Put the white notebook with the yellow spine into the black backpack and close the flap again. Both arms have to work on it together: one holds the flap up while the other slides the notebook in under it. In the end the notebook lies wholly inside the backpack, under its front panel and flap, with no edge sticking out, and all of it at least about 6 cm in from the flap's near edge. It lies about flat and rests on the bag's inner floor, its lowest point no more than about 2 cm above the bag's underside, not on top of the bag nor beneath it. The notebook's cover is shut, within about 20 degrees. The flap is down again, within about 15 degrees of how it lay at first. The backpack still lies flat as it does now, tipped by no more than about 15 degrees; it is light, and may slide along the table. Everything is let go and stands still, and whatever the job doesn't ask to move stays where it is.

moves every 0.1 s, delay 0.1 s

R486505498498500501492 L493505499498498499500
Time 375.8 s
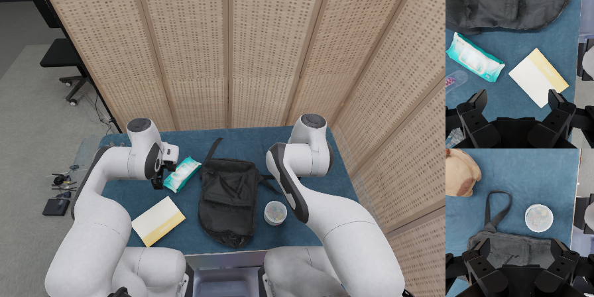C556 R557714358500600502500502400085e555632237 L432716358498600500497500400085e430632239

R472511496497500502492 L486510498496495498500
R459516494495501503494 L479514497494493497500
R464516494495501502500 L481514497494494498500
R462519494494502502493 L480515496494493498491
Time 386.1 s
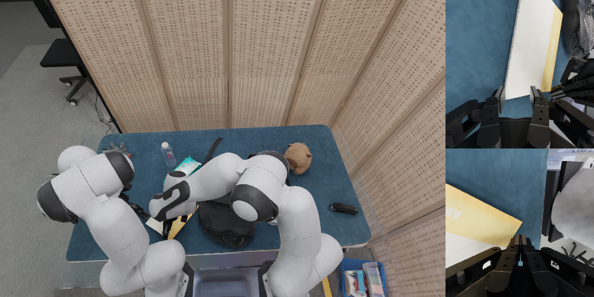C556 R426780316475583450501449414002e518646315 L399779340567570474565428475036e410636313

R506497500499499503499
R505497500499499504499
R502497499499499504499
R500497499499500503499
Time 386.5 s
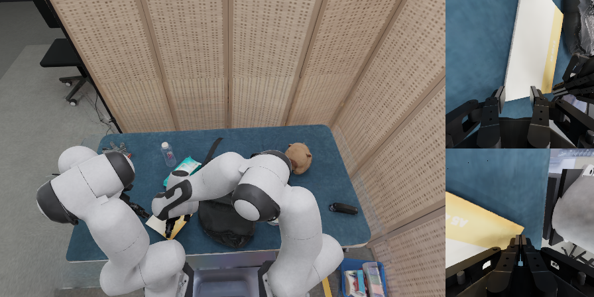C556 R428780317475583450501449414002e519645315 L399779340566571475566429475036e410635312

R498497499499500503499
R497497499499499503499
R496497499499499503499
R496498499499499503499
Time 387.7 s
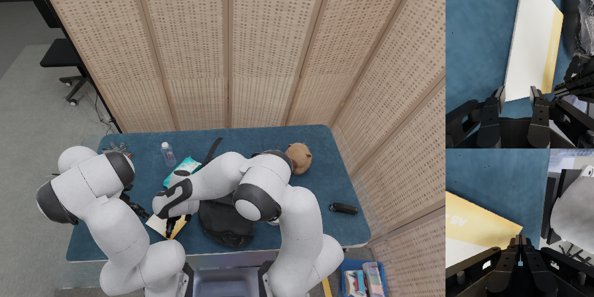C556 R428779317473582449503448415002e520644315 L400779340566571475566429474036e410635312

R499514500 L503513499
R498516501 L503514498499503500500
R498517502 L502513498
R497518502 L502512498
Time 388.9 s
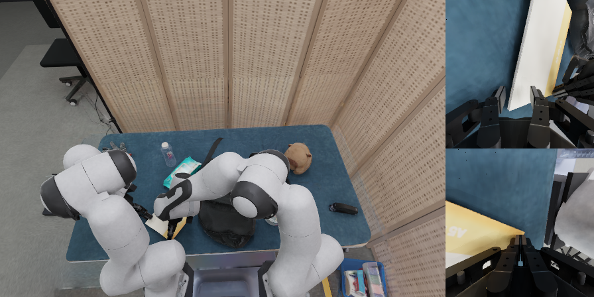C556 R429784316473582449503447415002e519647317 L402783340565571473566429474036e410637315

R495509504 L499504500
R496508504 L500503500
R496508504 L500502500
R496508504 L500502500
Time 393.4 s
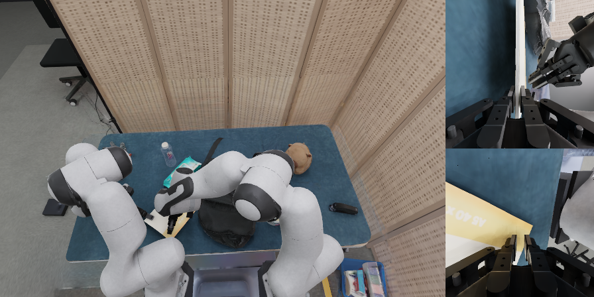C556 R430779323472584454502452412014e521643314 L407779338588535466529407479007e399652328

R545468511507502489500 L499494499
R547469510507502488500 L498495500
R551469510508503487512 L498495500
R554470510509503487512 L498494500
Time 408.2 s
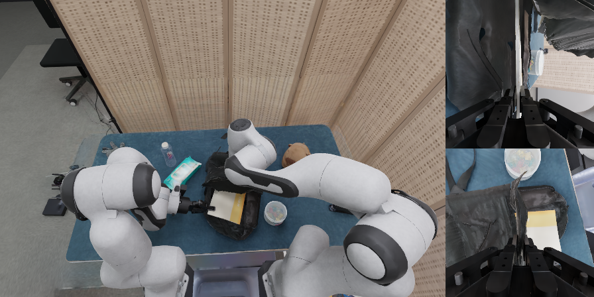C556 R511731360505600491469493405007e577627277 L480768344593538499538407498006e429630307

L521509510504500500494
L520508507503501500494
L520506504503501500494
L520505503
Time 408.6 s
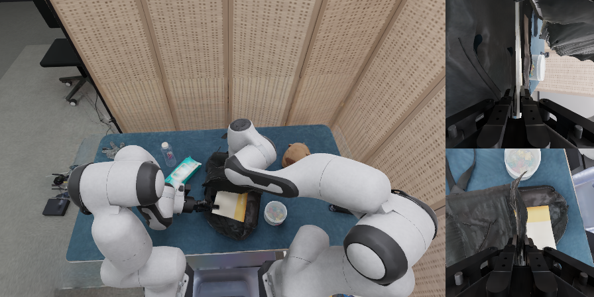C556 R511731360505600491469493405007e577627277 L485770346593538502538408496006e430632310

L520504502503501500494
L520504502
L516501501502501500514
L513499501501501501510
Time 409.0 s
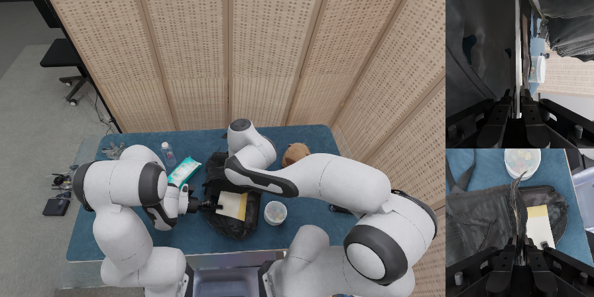C556 R511731360505600491469493405007e577627277 L489771346592538503538408495006e432632311

L511498502501500506516
L510497502501499511507
L512495502500498516509
L512492500499497519505
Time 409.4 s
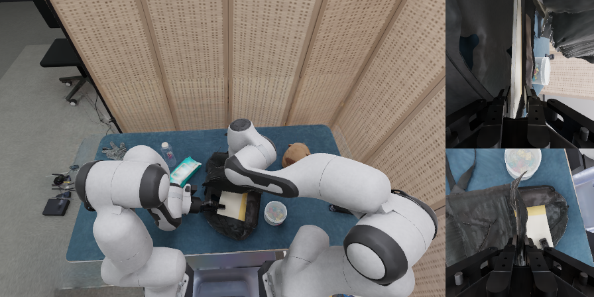C556 R511731360505600492469494405007e577627277 L491772347590544505544410495021e434631309

L512491500499496522508
L512491500499495522500
L509490500500496519505
L504490500501498516500
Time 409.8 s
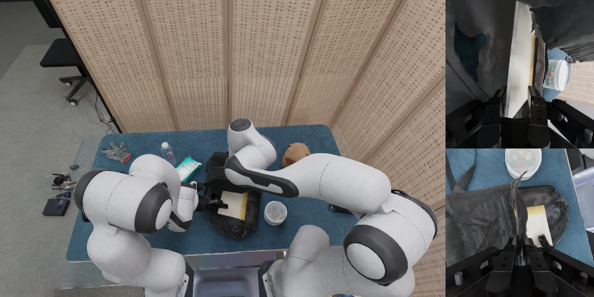C556 R511731361505600492469494405007e577627277 L493773347578562507563422498030e438627297

L497490501502500510500
L493491501502502505500
L491492500502504502500
L491493500501504501500
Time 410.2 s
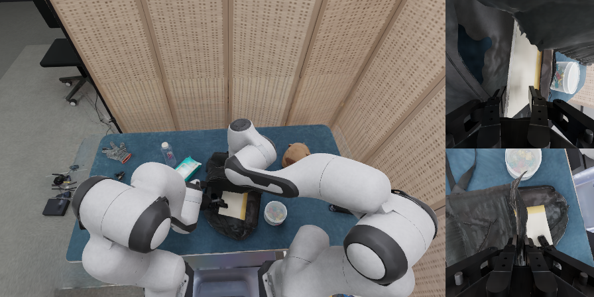C556 R511731361505600492469494405007e577627277 L492772347570571508571430497032e439626290

L491493501501504501500
L491493502501504500500
L491493502501504500500
L492492502502504499500
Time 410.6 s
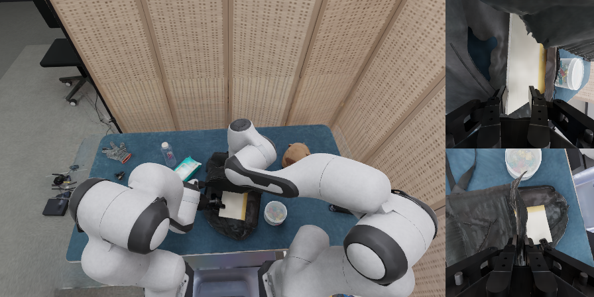C556 R511731361505600492469494405007e577627277 L488772347569572507573431494032e438625289

L495493502501503499500
L497493501501502498500
L500493500500502498500
L502493500501503498500
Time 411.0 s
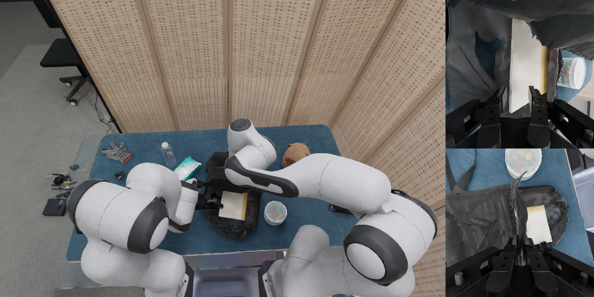C556 R511731361505600492469494405007e577627277 L486772348568573507573432493032e438625289

L502492500501503498500
L502492500501503498500
L503493500500502498500
L503494499
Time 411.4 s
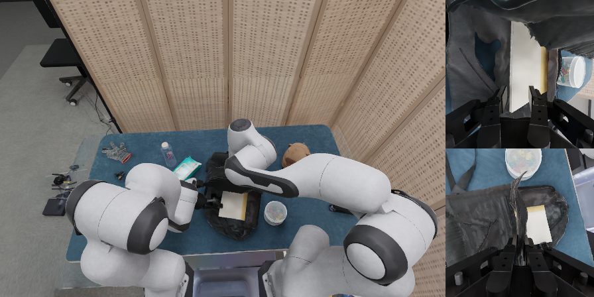C556 R511731361505600492469494405007e577627277 L486771348568573506573432491032e438625288

L503497498
L502498498
L502500498
hold
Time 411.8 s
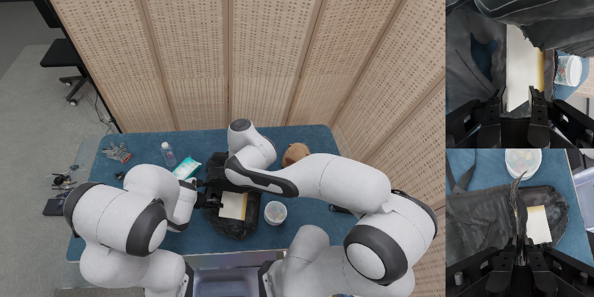C556 R511731361505600492469494405007e577627277 L487770348570572505572431490032e437625287

hold
hold
hold
hold
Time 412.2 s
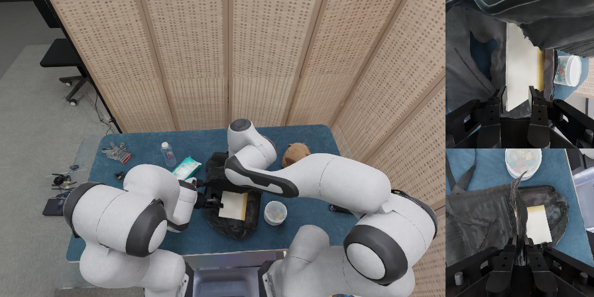C556 R511731361505600492469494405007e577627277 L487770347570572505572431491032e437625287

hold
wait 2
L497499497505507500491
L494497493509514500491
L492495489513519500484
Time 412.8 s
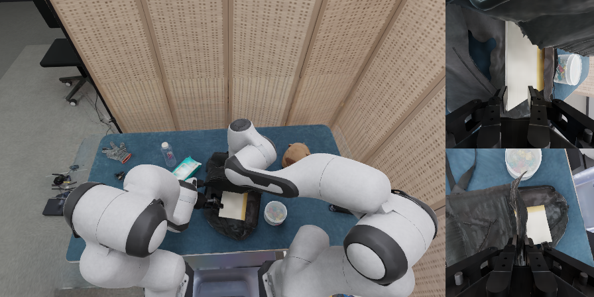C556 R511731360505600492469494405007e577627277 L487770347569572504572431488026e437625287

L491493487515522499491
L491492486517523498484
L491491486517524498491
L495493486517524498489
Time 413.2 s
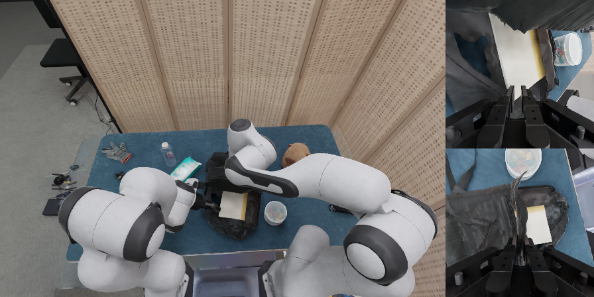C556 R511731360505600492469494405007e577627277 L485769343569572498567435464008e436624284

L498494486517524497500
L505496486518524496500
L510499485518524496500
L514501484517524496500
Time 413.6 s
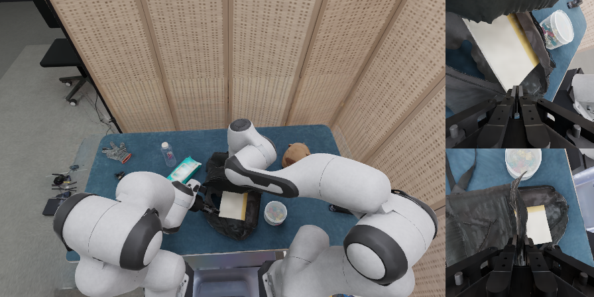C556 R511731360505600492469494405007e577627277 L485768339569572494555442440001e436624281

L518502484517525496500
L519503484517525496499
L520503485517525496499
L522505486517524496499
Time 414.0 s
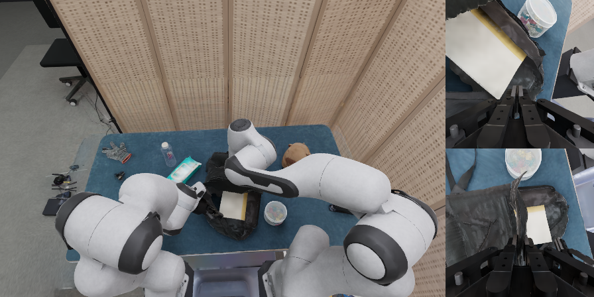C556 R511731360505600492469494405007e577627277 L490768335568572488537452420001e436624280

L524507487517524495499
L528511489517523495499
L531515490517523494499
L532520493515521495499
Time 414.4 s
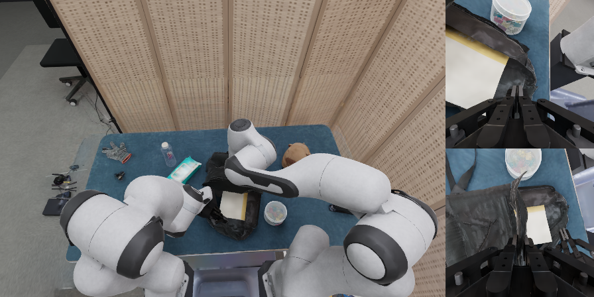C556 R511731360505600492469494405007e577627277 L497768329568571483511467406001e438624282

L531524495514519496499
L528528499511513497499
L525531501508509498499
L520533503505505499499
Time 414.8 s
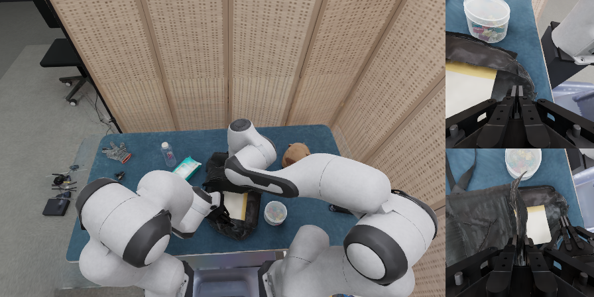C556 R511731360505600492469494405007e577627277 L503772327568571480495477403001e441625287

L518533505503503500499
L515530510503501501499
L514527513
L513522518504499500499
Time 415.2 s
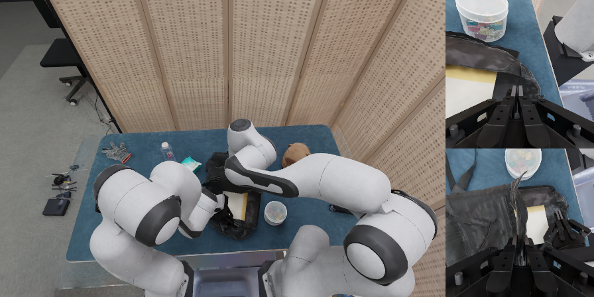C556 R511731360505600492469494405007e577627277 L507778328567571479492479403001e445628297

L512518521505499499499
L511515524506499499499
L509513527508500499499
L508512529508500499499
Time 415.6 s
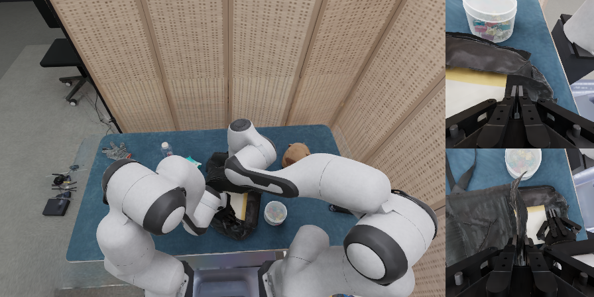C556 R511731360505600492469494405007e577627277 L510780332568571482492482402001e447630303

L507511529508499499499
L506511529508499499499
L505511526507498499499
L504511523506498499499
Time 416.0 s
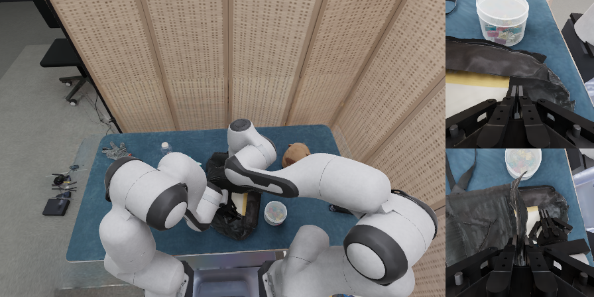C556 R511731360505600492469494405007e577627277 L511781339569571486492488401001e448631305

L503511517504499500499
L503511515503499500499
L503510515503499500499
L503510516504499500499
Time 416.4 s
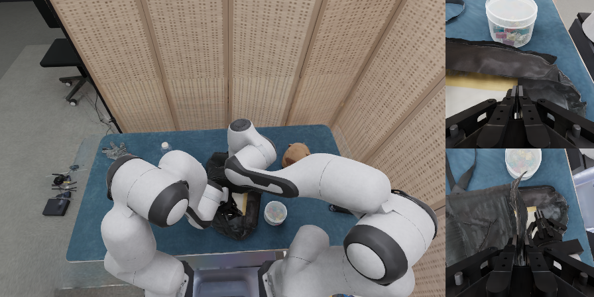C556 R511731360505600492469494405007e577627277 L512781342569571488493491401001e448632307

L502510517504499500499
L502510516503498500499
L501510513503498500499
L501510510
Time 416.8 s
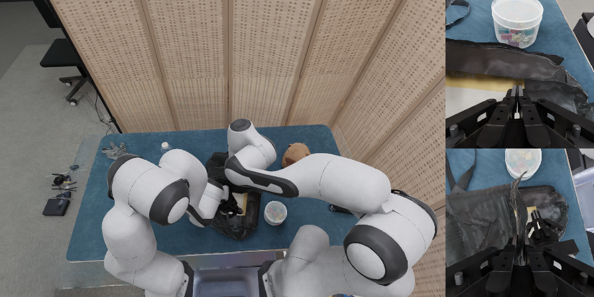C556 R511731360505600492469494405007e577627277 L513781345569571490493492401001e448633308

L500510508
L500510507
L500510507
L500510507
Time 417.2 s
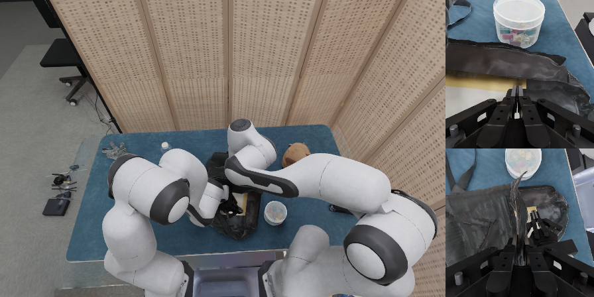C556 R511731360505600492469494405007e577627277 L513781345569571490493493400001e448633308

L501509506
L501506504
L501505503
L501505503
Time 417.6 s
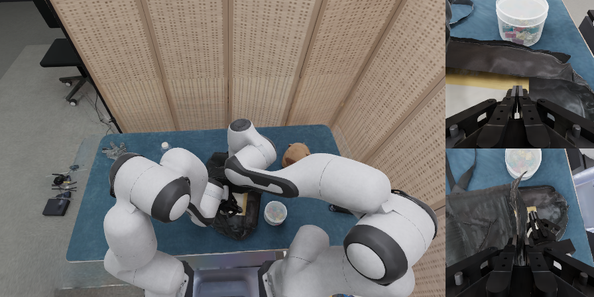C556 R511731360505600492469494405007e577627277 L512782346570571492494495400001e449633309

L501505502
L500498501
L500492499
L499488494499500501499
L498484490
L496485482497501501499
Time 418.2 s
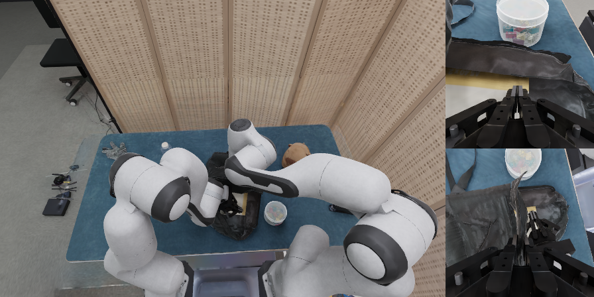C556 R511731360505600492469494405007e577627277 L513782347570571492494495400001e448633309

L493486474496502501499
L492488476497502501499
L492491476497502501499
L493493478497502501499
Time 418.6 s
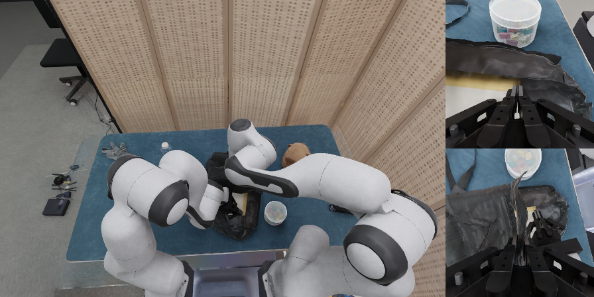C556 R511731360505600492469494405007e577627277 L512781343569572491493493400001e448632307

L495494480497501500499
L497496482497501500499
L498497485497501500499
L499498487
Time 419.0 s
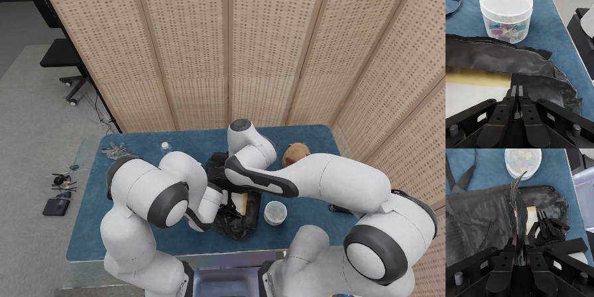C556 R511731360505600492469494405007e577627277 L511782339568572489493492401001e448632306

L500500489
L501503490
L501504491
L502503492
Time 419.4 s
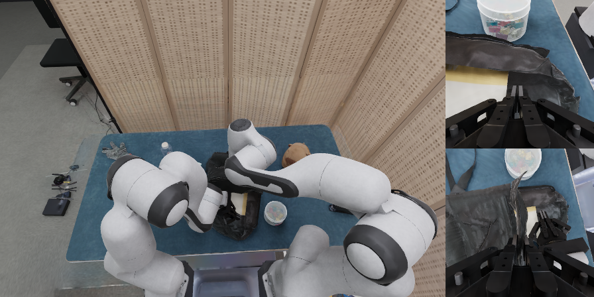C556 R511731360505600492469494405007e577627277 L510783338568573488493491401001e448632307

L502501494
L503499495
L503498496
L503498496
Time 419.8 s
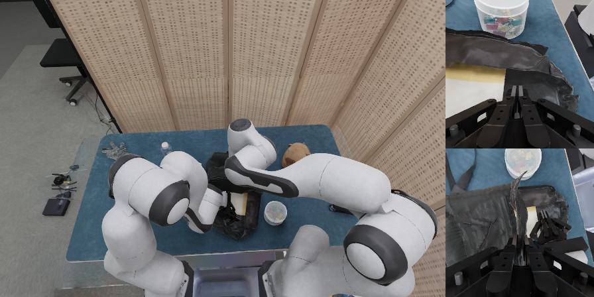C556 R511731360505600492469494405007e577627277 L510784337568573487492490401001e448633307

L503498496
L503498496
L503498496
L502498497
L501499498
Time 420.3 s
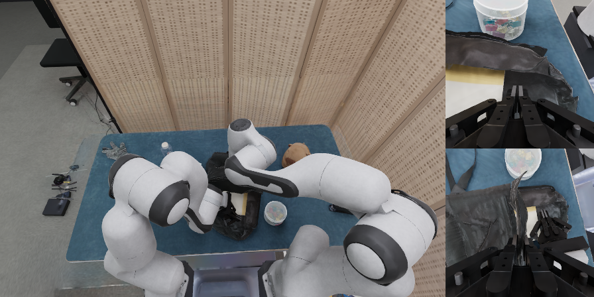C556 R511731360505600492469494405007e577627277 L510784337568572487492490401001e449633307

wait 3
L498500503
L498500507501500499499
L497500511502500499499
L497500515
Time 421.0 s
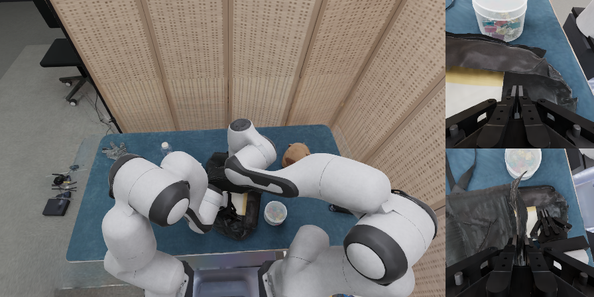C556 R511731360505600492469494405007e577627277 L511784337568572487492490401001e449633307

L498500518503500499499
L499501519
L499501519
L499502519502499500499
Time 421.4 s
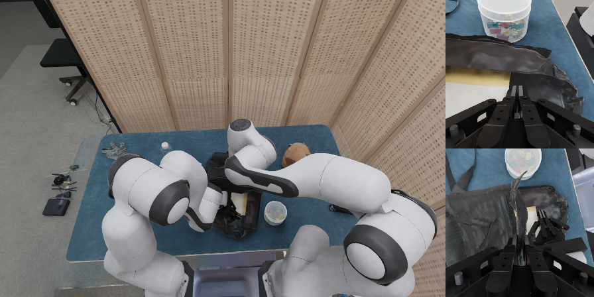C556 R511731360505600492469494405007e577627277 L511783339569572489492492401001e448633308

L498503516
L498504516
L498504516
L498504516502500500499
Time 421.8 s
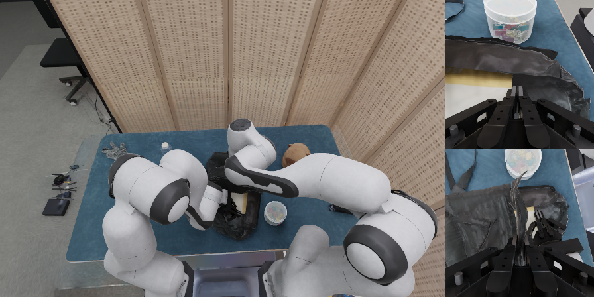C556 R511731360505600492469494405007e577627277 L511783342569571490492494401001e448633308

L498504517
L497504518
L497504517
L497504514
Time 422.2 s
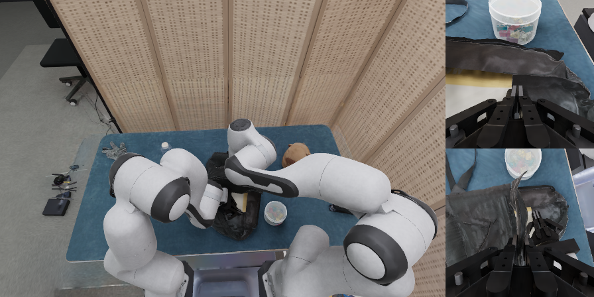C556 R511731360505600492469494405007e577627277 L512783344570571491492495400001e448633309

L496504511
L495504510
L495504509
L495504509
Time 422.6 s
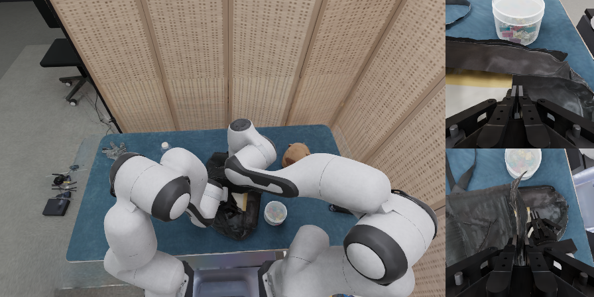C556 R511731360505600492469494405007e577627277 L512783345570571491493495400001e448634310

L496503508
L497503505
L499502503
hold
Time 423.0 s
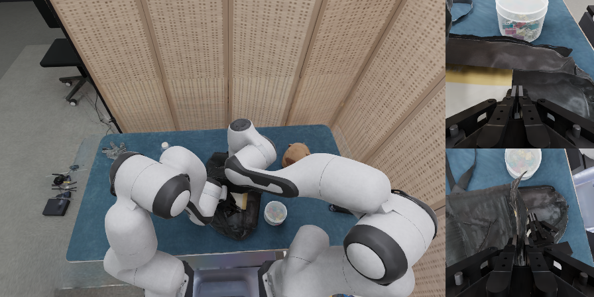C556 R511731360505600492469494405007e577627277 L511784347570571491492496400001e448634311

hold
hold
hold
L496492490497498501499
L492485481494497502499
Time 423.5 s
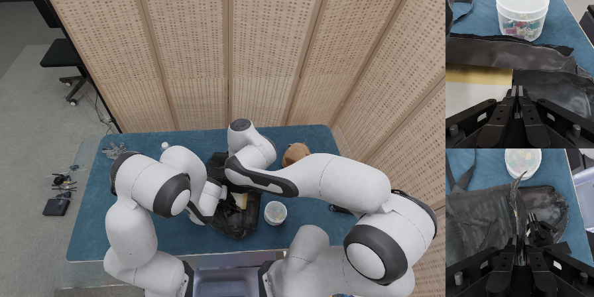C556 R511731360505600492469494405007e577627277 L511784348570571491492495400001e448634312

L486477474492497503499
L481469468491498502499
L474460471493498501499
L469454475495499500499
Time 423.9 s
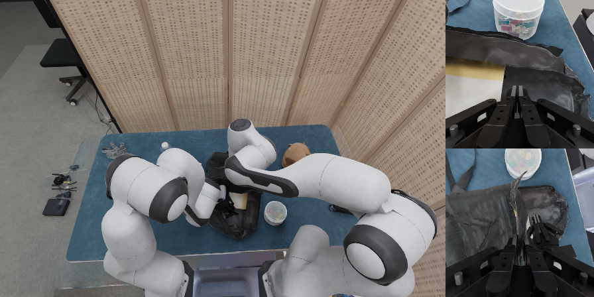C556 R511731360505600492469494405007e577627277 L508781343567573487495487401001e446632307

L473459481497499499499
L469459485498499498499
L466460487498499498499
L468463488498499497499
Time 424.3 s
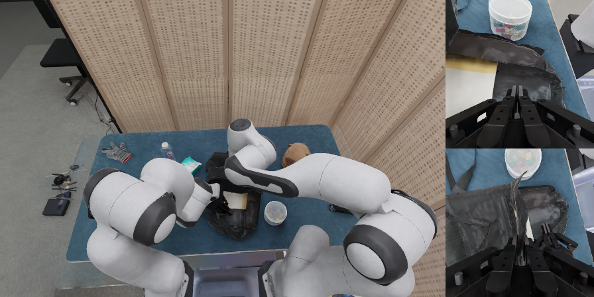C556 R511731360505600492469494405007e577627277 L500772340566573485495484401001e441627294

L464464490499499497514
L461465491499499497500
L466470490
L464472492499499497496
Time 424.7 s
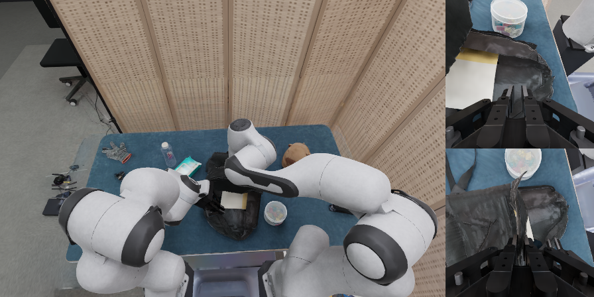C556 R511731360505600492469494405007e577627277 L489765341566573485495484401014e436624282

L462474492499500497493
L468478492499500498495
R500507490507500498493 L467478495499499498514
R499515480514500497493 L466477496499499497514
